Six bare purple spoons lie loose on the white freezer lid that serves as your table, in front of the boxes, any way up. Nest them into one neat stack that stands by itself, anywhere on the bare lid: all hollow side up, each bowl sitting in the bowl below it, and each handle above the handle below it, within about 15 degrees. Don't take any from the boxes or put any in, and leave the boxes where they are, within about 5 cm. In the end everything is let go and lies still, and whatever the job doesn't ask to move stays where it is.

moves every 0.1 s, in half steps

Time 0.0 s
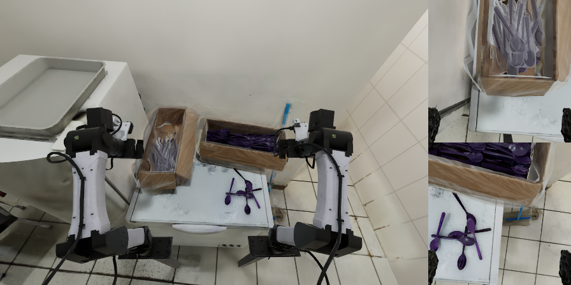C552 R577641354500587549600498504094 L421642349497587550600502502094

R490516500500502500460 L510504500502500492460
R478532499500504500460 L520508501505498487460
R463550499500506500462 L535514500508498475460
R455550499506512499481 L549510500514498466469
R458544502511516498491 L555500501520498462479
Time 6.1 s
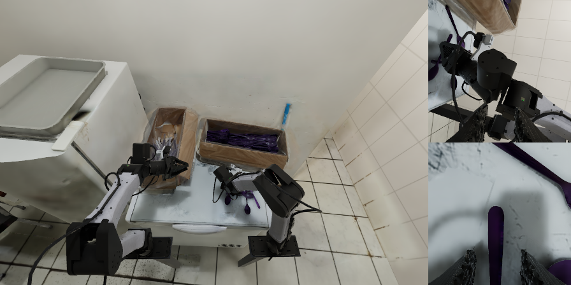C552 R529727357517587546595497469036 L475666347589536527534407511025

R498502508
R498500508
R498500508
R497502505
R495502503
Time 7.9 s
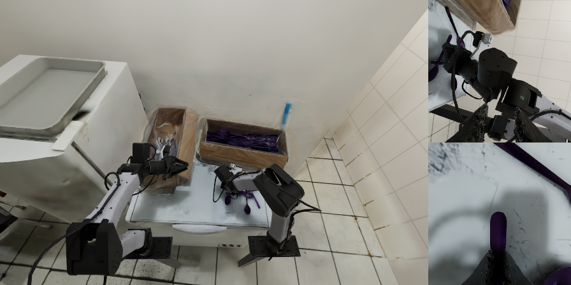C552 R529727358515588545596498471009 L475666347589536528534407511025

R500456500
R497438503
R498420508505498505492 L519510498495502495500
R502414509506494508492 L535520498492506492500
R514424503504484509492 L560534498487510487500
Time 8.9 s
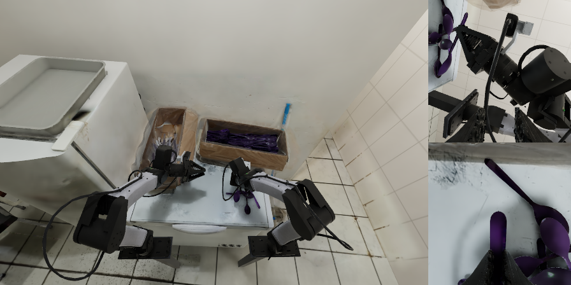C552 R537711357502588547599505486009 L495677347595528510526406522025

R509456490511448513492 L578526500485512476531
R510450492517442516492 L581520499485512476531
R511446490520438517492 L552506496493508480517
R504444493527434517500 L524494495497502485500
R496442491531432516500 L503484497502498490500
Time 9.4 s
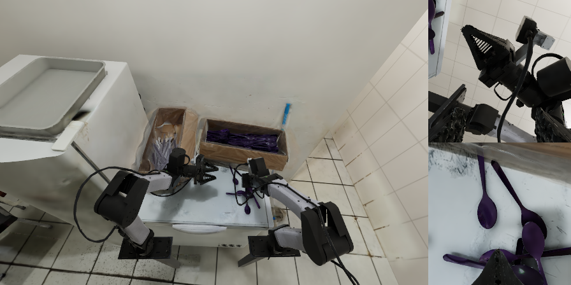C552 R544705354483585549598513512000 L507681348598519502518406527055

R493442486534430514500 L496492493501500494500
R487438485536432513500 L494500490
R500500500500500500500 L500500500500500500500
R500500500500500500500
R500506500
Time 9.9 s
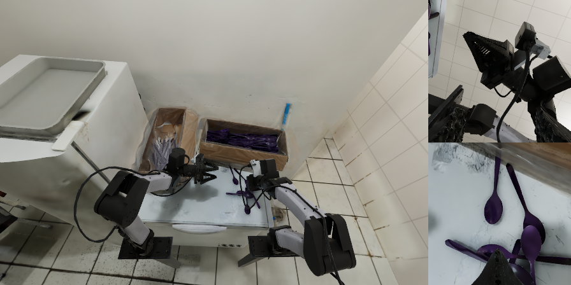C552 R546703352472582550595516529000 L507680348598518503517405527055

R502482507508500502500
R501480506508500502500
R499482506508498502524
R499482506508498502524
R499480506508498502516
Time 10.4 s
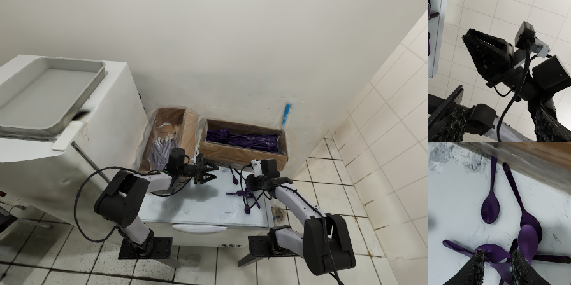C552 R547703352472582550595516527023 L507680348598518503517405527055

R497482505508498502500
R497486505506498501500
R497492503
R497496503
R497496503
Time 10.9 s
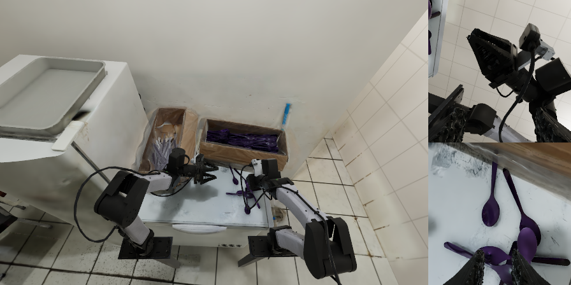C552 R547701353472581552595515528023 L507680348598519502517405528055

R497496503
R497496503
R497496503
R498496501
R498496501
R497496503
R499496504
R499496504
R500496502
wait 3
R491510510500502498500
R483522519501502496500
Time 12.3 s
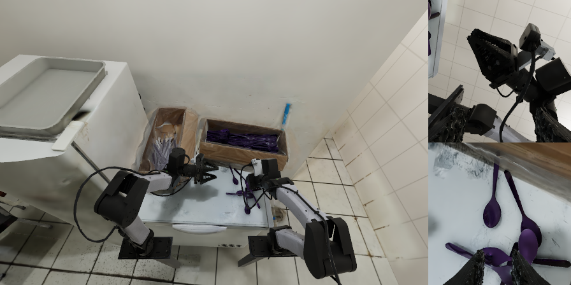C552 R546701353471580552594515529023 L507680348598518502517405527055

R473542535502504492500
R464558547503506488500
R470552548505510489500
R474550557509514488500
R473546568513516487500
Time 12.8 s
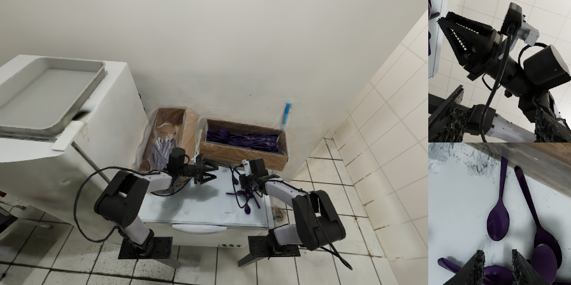C552 R539712358475584549594510531023 L507680348598518502517405527055

R475542562513514489500
R478544558511514490500
R485540554511514490500
R486540550511514490500
R488536540508512492500
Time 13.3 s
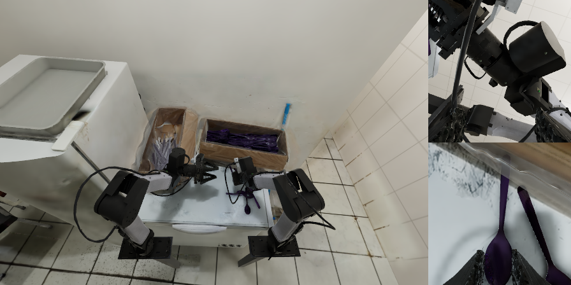C552 R534721367481583552595504529023 L507680348598518502517405527055

R493526527508512494500
R496522524506510493500
R498524518506510493500
R498528516504510493500
R501530513502510492500
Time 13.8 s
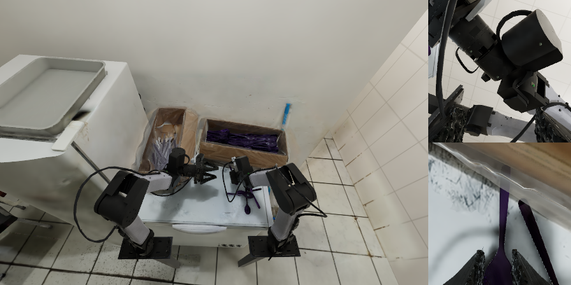C552 R533724371483583554596501528023 L507680348598518502517405527055

R501528513501508494500
R501526513503508495500
R502528511501508494500
R502526507501508494500
R501520504501508494500
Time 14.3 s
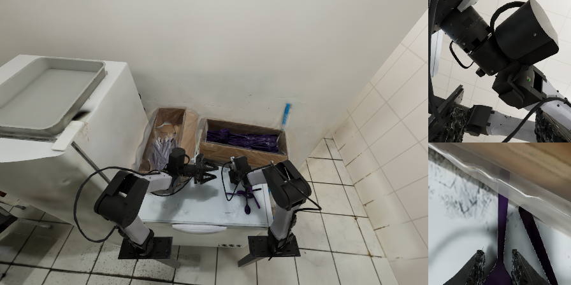C552 R532726373484583554596500528023 L507680348598518502517405527055

R501516502501508494500
R502516500501508496500
R504518499501508496500
R505520497499508496500
R505516495499506496500
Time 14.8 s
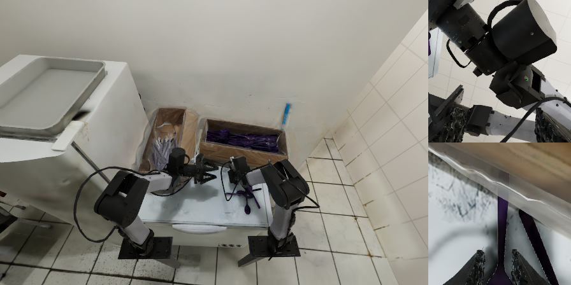C552 R532727374486582555597499526023 L507680348598518502517405527055

R505510495
R505504497
R505504497
R504506493
R502508492
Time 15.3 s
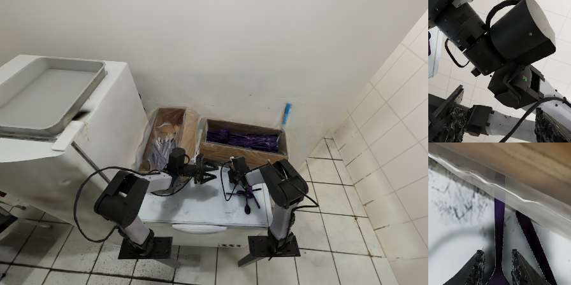C552 R532727374488582556597498524023 L507680348598518502517405527055

R502508492
R502506492
R502506492
R501504494
R501502496
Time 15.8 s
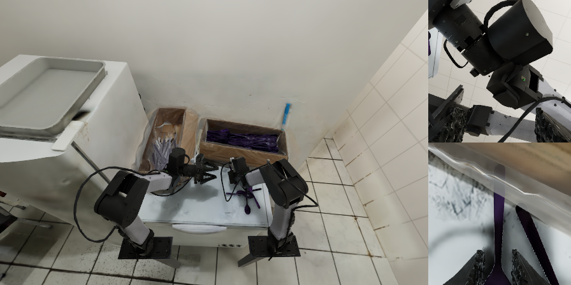C552 R532728373488582555597498524023 L507680348598518502517405527055

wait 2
R499506504500500502500
R500510508501500504500
R500510508
R500508510
R497508514
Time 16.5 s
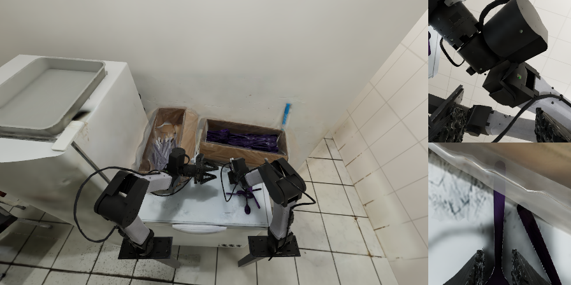C552 R532730374488582555597498524023 L507680348598518502517405527055

R497510514
R494510515
R493504519503500505500
R493500519503498505500
R494500515
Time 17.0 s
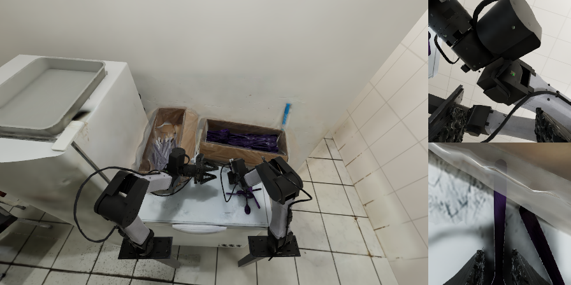C552 R532732374488582556597498524023 L507680348598518502517405527055

R495500513
R497500512
R498500510
R498500510
R500500508
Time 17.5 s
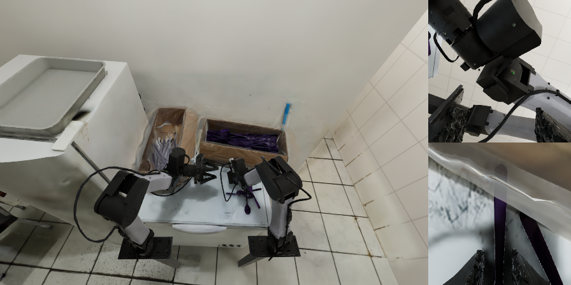C552 R532732376487581557597499524023 L507680348598518502517405527055

R499500504
hold
hold
hold
R500500498500500500476
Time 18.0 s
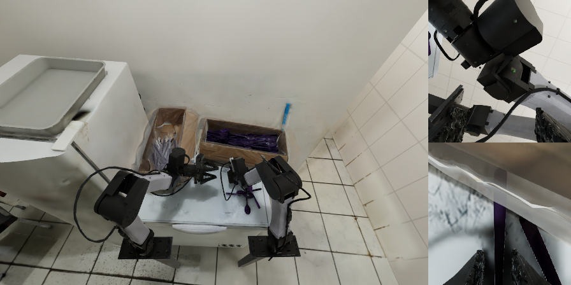C552 R531732376486582556597500525015 L507680348598518502517405527055

R500500498500500500476
R502500499500500500493
R502500499500500498494
R502500499500500498494
R502500499500500498494
R502488499
R502478499
R503476486500490500494
R502474476500478500494
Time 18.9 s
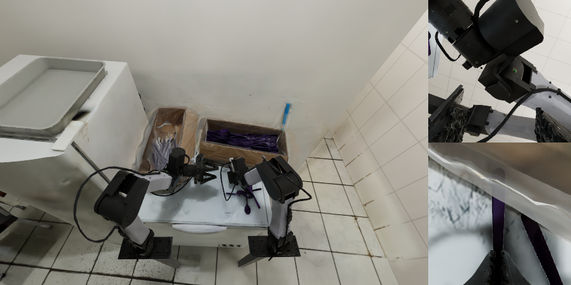C552 R532732375486582555596499527006 L507680348598518502517405527055

R500472467502468500494
R495472460501462502494
R491472461503458503494
R489472460503458503494
R488454472505468503494
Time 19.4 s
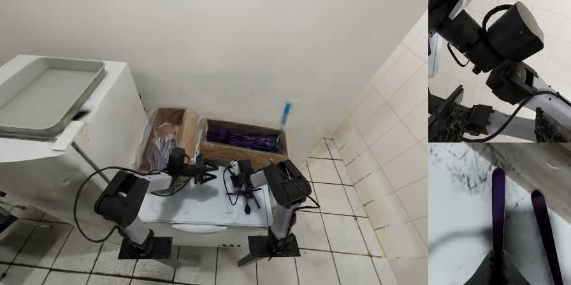C552 R533729369476583550589499545006 L507680348598518502517405527055

R486436480505478505494
R488442491505486505494 L500504500506504501468
R491460494503492505495 L500506502512508503468
R493480494 L499514504523518508483
R494484499 L499526504530526511500
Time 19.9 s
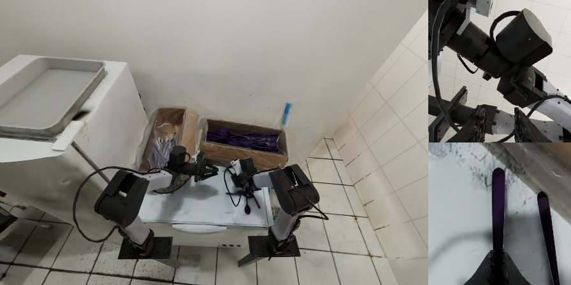C552 R532724366472583548586500551006 L508679349598519500519403517024

R493480504505498503495 L498538501535530517500
R490478506505498505495 L493550496535532519500
R491460502505498503495 L488554491534532521500
R490446500505498503495 L486556488534534521500
R481438477506492501495 L485554486530532520500
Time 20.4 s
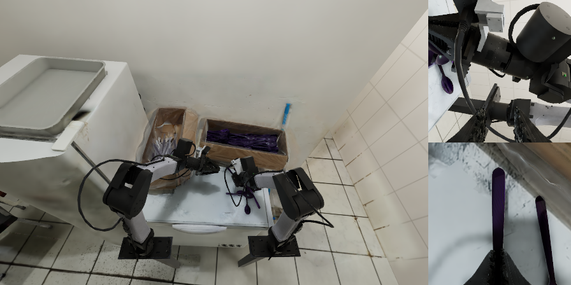C552 R532719366471582549586500551006 L509683353595531489529406484024

R474442455502486500495 L483550484527530517500
R471454441500484498495 L481546483521526515500
R468482420497482495495 L483546486520524517500
R472510405493482494495 L484544490520522517500
R477526402492484492495 L484542490519520517500
